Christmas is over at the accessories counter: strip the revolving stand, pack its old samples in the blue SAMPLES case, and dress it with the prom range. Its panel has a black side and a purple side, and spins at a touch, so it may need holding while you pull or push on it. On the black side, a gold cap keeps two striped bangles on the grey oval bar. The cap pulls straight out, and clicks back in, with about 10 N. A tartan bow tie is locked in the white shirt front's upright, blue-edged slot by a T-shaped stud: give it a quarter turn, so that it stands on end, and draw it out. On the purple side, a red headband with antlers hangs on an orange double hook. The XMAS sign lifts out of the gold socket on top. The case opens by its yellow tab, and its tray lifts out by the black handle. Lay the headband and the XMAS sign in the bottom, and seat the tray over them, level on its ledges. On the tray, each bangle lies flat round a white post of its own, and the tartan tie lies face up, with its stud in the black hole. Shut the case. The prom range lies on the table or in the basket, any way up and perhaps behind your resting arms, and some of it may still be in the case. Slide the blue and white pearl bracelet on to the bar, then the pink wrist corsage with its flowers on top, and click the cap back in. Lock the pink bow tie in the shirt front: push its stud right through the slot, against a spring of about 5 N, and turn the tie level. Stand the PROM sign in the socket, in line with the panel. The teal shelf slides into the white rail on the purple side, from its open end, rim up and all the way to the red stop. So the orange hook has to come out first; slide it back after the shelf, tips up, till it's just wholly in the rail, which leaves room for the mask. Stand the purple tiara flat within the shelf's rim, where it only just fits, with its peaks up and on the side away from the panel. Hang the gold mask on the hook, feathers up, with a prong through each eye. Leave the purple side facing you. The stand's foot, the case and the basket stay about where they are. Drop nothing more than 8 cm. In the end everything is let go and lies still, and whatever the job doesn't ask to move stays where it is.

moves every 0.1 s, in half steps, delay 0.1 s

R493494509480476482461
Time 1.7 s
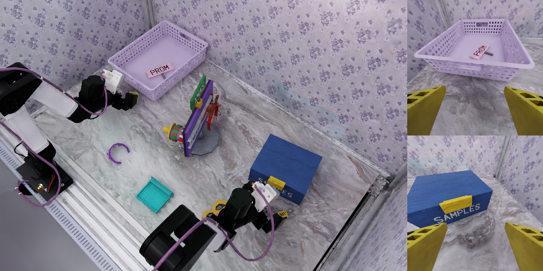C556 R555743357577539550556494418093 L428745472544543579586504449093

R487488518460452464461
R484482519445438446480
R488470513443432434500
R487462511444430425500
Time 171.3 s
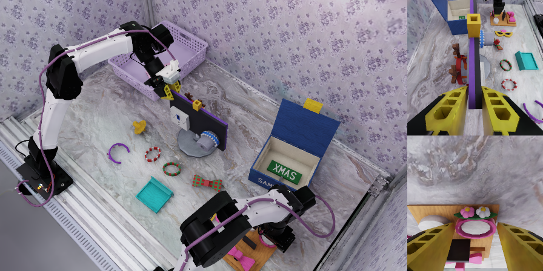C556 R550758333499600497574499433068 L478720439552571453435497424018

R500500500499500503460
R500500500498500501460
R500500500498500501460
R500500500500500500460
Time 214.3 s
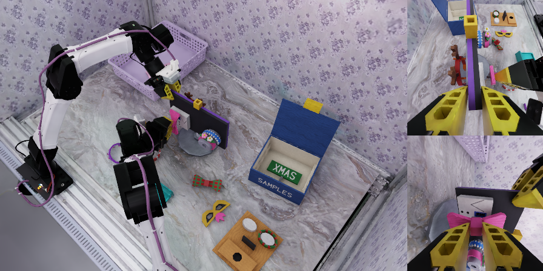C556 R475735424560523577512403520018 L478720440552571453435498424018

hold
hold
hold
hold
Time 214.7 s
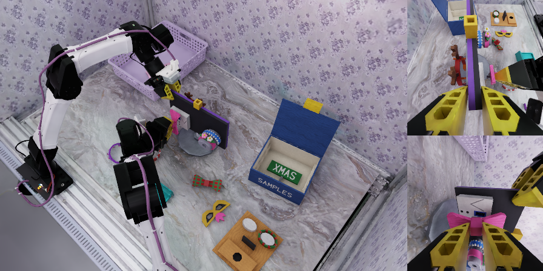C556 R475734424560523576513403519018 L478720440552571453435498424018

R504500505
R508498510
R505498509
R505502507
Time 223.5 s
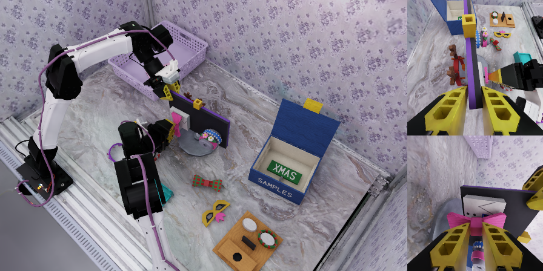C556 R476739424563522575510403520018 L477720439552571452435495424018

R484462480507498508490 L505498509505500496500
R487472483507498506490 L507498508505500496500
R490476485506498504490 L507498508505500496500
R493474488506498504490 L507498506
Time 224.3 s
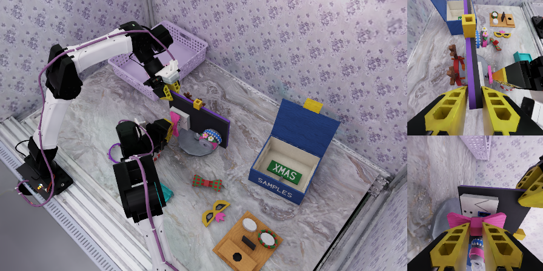C556 R475737423561523576511403520018 L477720439552571452435495424019

R508476505508502503490 L505500507
R504476505508500503490 L507498506
R504474505508500503490 L507498506
R504474505508502503490 L504498505
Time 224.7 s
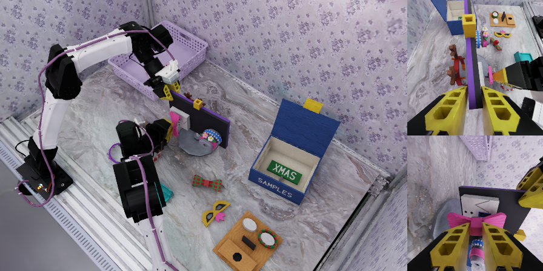C556 R475737423561523576511403521018 L477720439552571452435496424018

R506474504508502503490 L504498505
R506474504508502503490 L503498503
R506474504508502503490
R506474504508502503490
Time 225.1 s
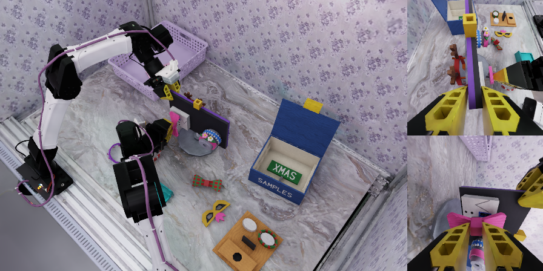C556 R475737423561523576511403521018 L477720439552571453435497424018

R505476502508502503490
R503478501508500503490
R501484502
R499492503
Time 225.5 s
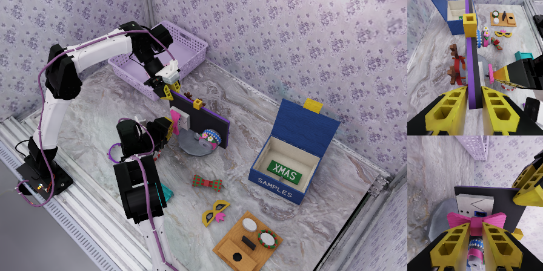C556 R475734424561522576512402519018 L477720439552571453435497424018

hold
hold
hold
hold
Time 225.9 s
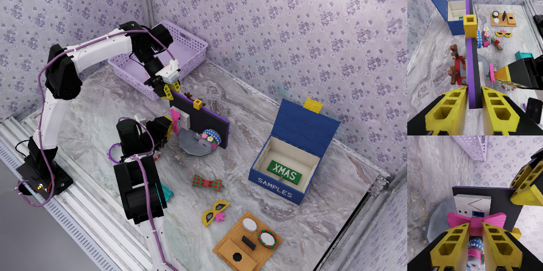C556 R475734424561522576513402518018 L478720439552571453435497424018

hold
hold
R500504500
R500504500
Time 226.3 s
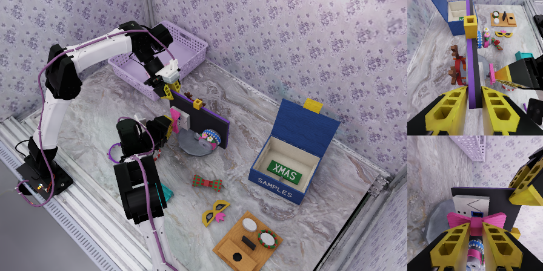C556 R475733424560521577513402517018 L478720440553571453435498424018

R499504498
R504506505
R506506510
R509504514
R508506516
R504512511
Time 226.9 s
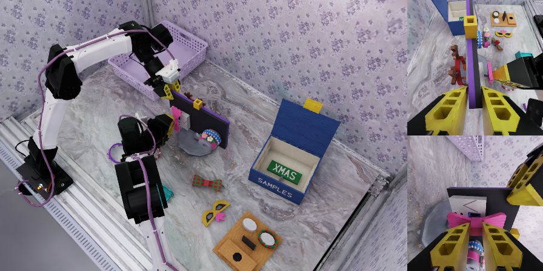C556 R476732425561520577514402515018 L478720440553571453435498424018

R500518506492500497490
R500520504492500497490
R501522504492500497490
R501524502492500497490 L499502496
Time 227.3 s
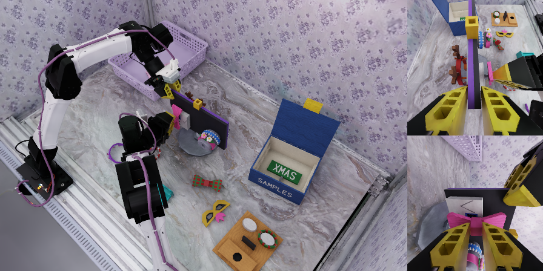C556 R477731426561520577515402514018 L478720440553571454435499424018

R501524502492500497490 L497502499
R501524502492500497490 L497502499
R501522502492500497490 L497502497
R502522499492500497490 L496502495
R502520499492500497490 L496502495
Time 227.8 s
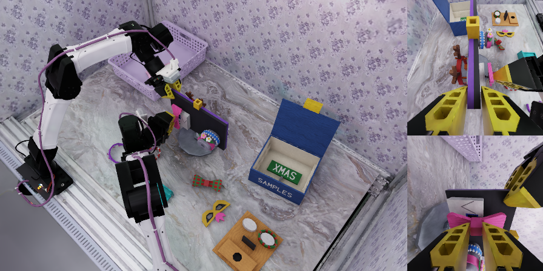C556 R476731427561520577515402514018 L479720440554571454435500424018

R503516497492500497490 L496502495
R503512497495500498490 L495502493
R501508497 L496502495
L499502496
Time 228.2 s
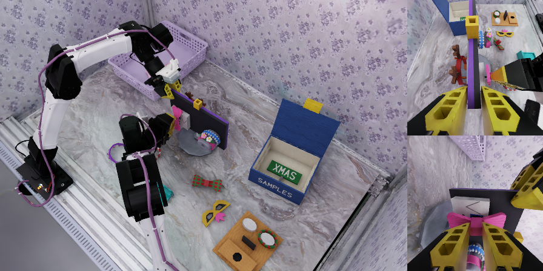C556 R477734427561522576513402517018 L478720440553571454435499424018

R497496499
R497496499
R497496499
R497496499
R497496499
R497496499
R499496498
R499496498
R497496499
R499496498
R499496498
R499492498
R499488496
R499488496
R499488498
R501488497
R501488497
R501488497
R501488497
R501488497
R501488497
R501490497
R501490497
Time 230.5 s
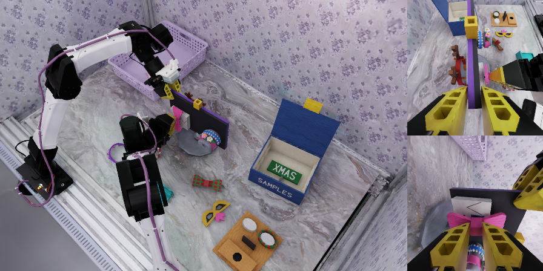C556 R477734427561522576513402518018 L478720440553571453435498424018

R502490499 L499504503
R502490499 L499504503
R502492499 L499504503
L499504503
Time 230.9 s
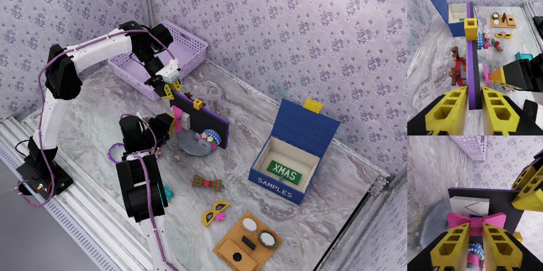C556 R477733426561522576513402518018 L478719439553570453435498424018

L499504503
L499504503
L499502503
L500502504
L500502504
L499502503
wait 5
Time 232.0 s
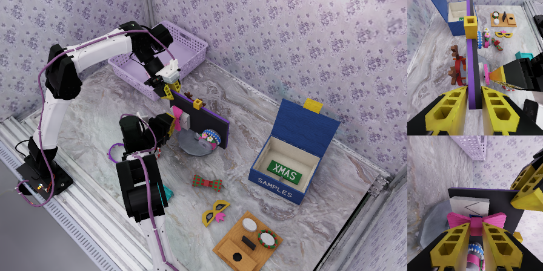C556 R477733426561522576513402518018 L478720440553571453435498424018

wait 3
R503492501506500498490
R504486505510500498490 L499498498498500501500
R505482507514500497490 L500498496
R504478509518500495490 L500496496
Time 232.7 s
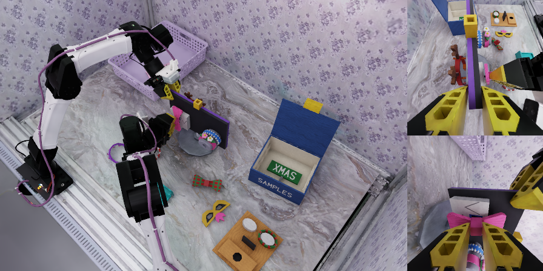C556 R477733426560522577512402518018 L478720440553571453435498424018

R504478509521502494490 L500498496
R504480509524502495490 L499498496
R504480511528504494490 L499498496
R504480511530504495490 L499498496
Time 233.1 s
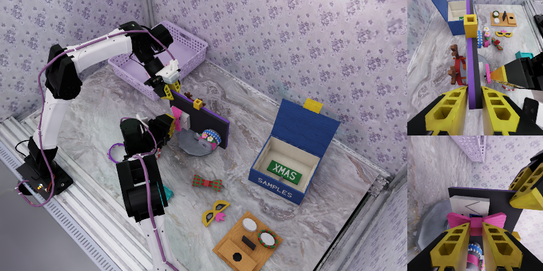C556 R477733426560518578508402516018 L478720440552571453435497424018

R506480510530506495490 L499496496
R505480509530506495490 L498496494496500501500
R505480509530506495490 L497496493
R507480508530504495490 L496494491
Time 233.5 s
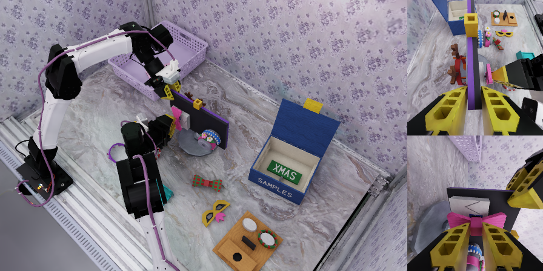C556 R477733426561512579504401512018 L478720440553571453435498424018

R507488508528504496490 L496494491
R507498508524502495490 L496494489494502502500
R511496511521502498490 L494494485493502505500
R515494511517502500490 L492494479493504505500
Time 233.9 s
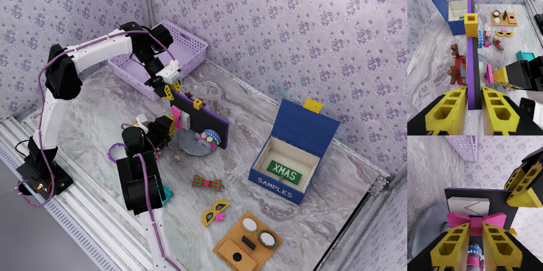C556 R477734427561506579501400506018 L478720440553571453435498424018

R519494512515504501490 L491494478491504505500
R523494515513504501490 L492494473490504506500
R528494517515504501490 L491494471490504506500
R532492518515504501490 L490494468488504507500
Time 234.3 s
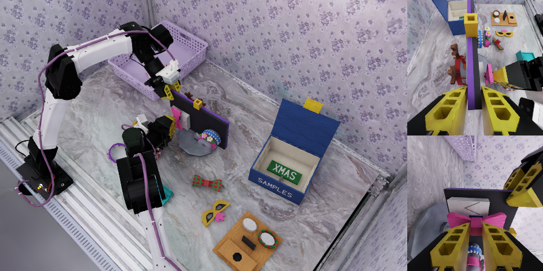C556 R477734427562505579500400506018 L478720440553571453435498424018

R532494518515504501490 L490494468488504507500
R531494518514504503490 L490494469488504507500
R531496518514504503490 L490494469488504507500
R531496518514504503490 L490494469488504507500
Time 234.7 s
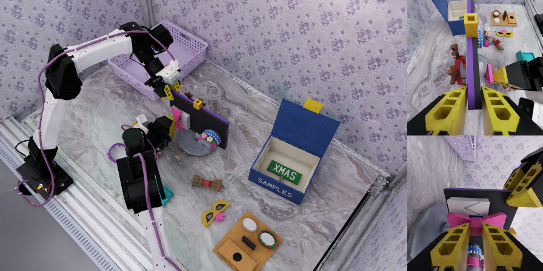C556 R477734427562504579500400505018 L478720440553571453435498424018

R531496518514504503490 L490494469488504507500
R532496518514504503490 L490494469490504506500
R531496518514504503490 L492494473489504504500
R529496519513504501490 L496496478493504503500
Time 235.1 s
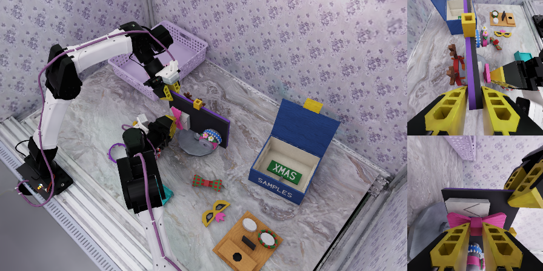C556 R477733427562504579500400504018 L477720439551571452435496424019

R528500517511504502490 L497496480493504503500
R525502516509504501490 L497496480493504503500
R525502516506504500490 L497494480492504501500
R525502516506504500490 L497496480492504501500
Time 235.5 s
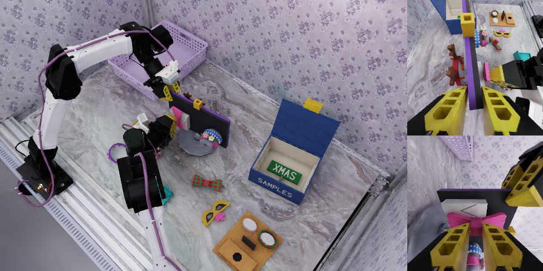C556 R478733427562502578501400502018 L477720439551571452435495424019

R525506516511504506490 L497496480492504501500
R525508516516504513490 L497496480492504501500
R525510516526504524490 L497496480492504501500
R525508516534504534490 L497496480492504501500
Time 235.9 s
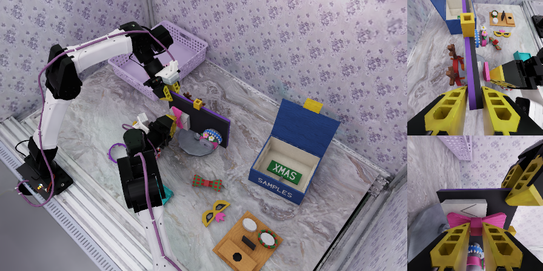C556 R478733427562501578504400498018 L477720439551571452435495424019

R525508516538504539490 L497496480492504501500
R525510516537502540490 L497496480492502501500
R525510516531502531490 L497496480492504501500
R525510516527504526490 L497496480492504501500
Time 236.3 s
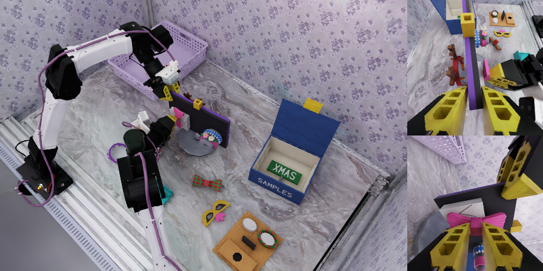C556 R478733427562501578518402487018 L477720439551571452435496424019

R525510516520504518490 L497494480492504501500
R525510516516504513490 L497494480493504503500
R525510516512502510490 L497496480493504503500
R525510516510502509490 L497496480493504503500
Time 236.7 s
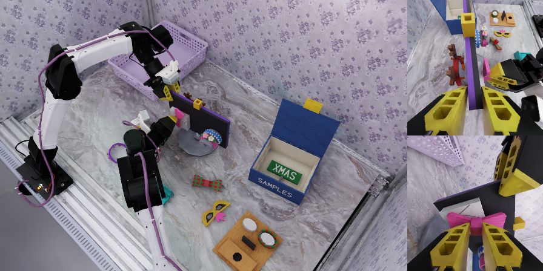C556 R478733427562500578524405481018 L477720439551571453435496424019

R525510516509502507490 L496496478490502502500
R525510516508502505490 L496496478490502502500
R525510516508502505490 L496496478490504502500
R525510516508502505490 L496496478490504502500
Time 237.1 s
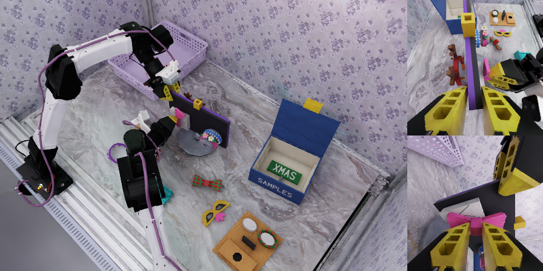C556 R478733427562500578525405480018 L477720439551572453435496424019

R525510516508502505490 L496496478490504502500
R525510516508502505490 L496496478490502502500
R525512516508502505490 L496496478490504502500
R525514516508502505490 L496496478490504502500
R525518516512502508490 L496496478490504502500
R525522516513502512490 L496496478490504502500
R525522516518502519490 L496496478490504502500
R525522516522502524490 L496496478490504502500
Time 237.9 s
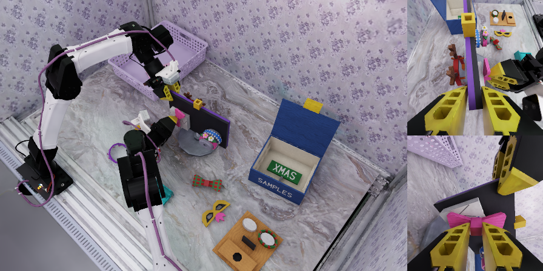C556 R478733427562499578527406478018 L477720439551572453435496424019

R525522516521502522490 L494496479490502502500
R525522516519502521490 L494496479490504502500
R525522514513502517490 L494496479491504504500
R525522514509502512490 L493496477491504504500
